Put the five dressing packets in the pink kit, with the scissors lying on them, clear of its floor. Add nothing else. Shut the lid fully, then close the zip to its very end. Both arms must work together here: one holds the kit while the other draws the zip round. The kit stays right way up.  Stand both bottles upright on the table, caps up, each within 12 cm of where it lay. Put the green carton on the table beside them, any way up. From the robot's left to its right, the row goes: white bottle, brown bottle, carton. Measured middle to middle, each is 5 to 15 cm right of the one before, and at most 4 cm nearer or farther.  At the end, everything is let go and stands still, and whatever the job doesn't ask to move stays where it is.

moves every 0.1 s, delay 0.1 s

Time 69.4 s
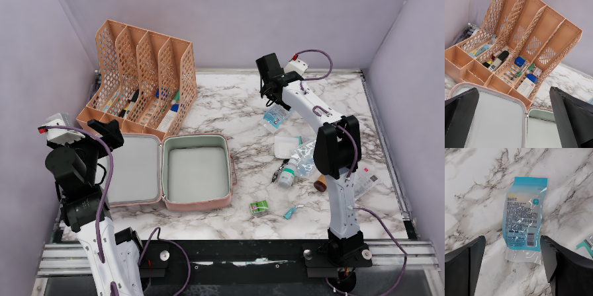C560 R550706425538567564581510442066 L420663361487506599591460514089

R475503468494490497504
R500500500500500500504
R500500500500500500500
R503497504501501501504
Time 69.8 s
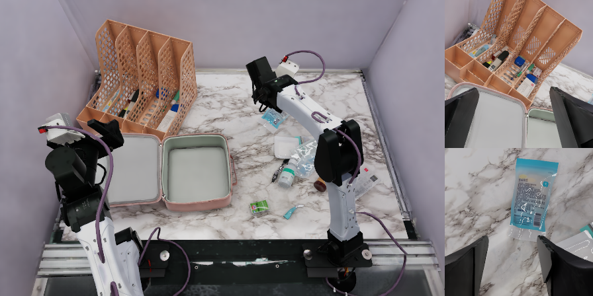C560 R545705420535567565584509447057 L420663361487506599591460514089

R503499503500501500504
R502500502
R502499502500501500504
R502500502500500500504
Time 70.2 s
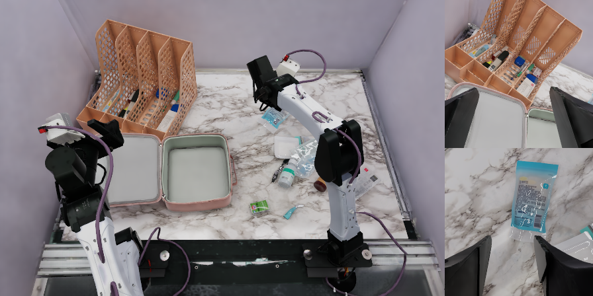C560 R545705421535567565584509447050 L420663361487506599591460514089

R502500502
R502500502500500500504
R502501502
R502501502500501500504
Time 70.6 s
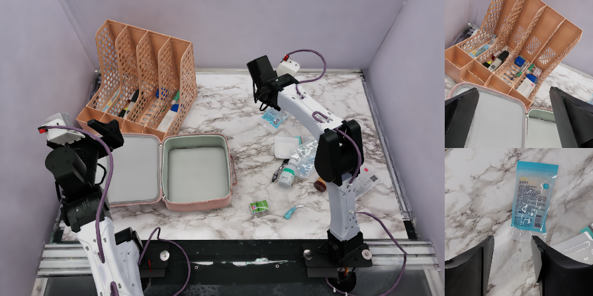C560 R545705421535567566584509447042 L420663361487506599591460514089

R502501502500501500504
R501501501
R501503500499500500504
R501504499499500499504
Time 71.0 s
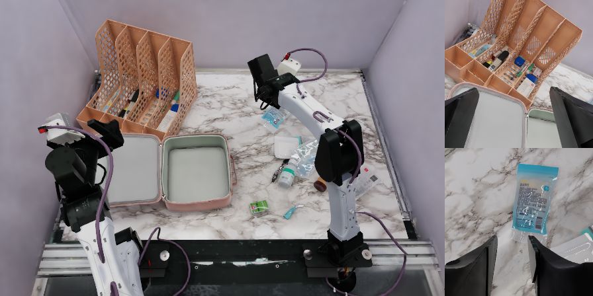C560 R545704421535567566584510446036 L420663361487506599591460514089

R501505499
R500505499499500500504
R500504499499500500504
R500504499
